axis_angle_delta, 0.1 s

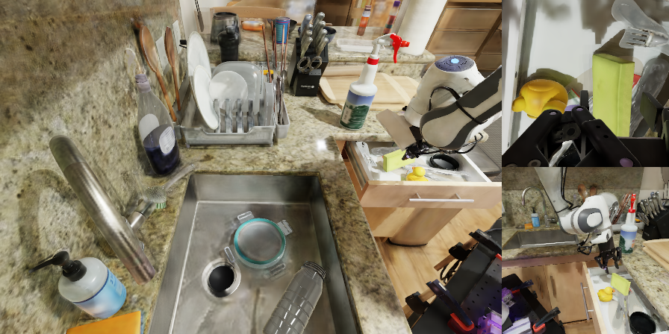R 498 -186 145, 10 -29 -95, 92 -34 20, 55. Camera 281 604 673, 58 -43 -69, -58 -81 1

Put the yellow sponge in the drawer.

position: 1.0 -1.7 -2.6; rotation: -0.94 -0.22 0.26 5.6; gripper: 5.5
